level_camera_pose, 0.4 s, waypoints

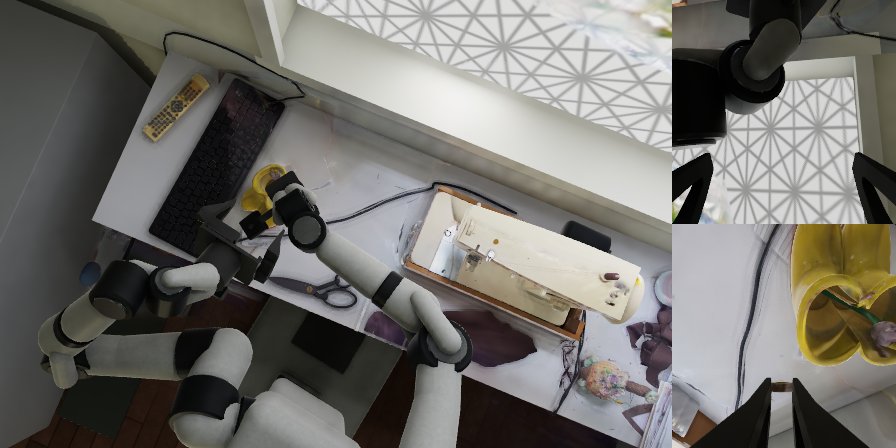R -74 1166 143, 4 100 3, -54 0 84, 13. L -123 900 86, 42 62 66, -85 0 53, 89. Camera 1349, 1 100 9, 100 -1 0
R482791286504600503446500584013 L469725271542562566415500553089

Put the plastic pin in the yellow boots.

R477791289502600502446500584000
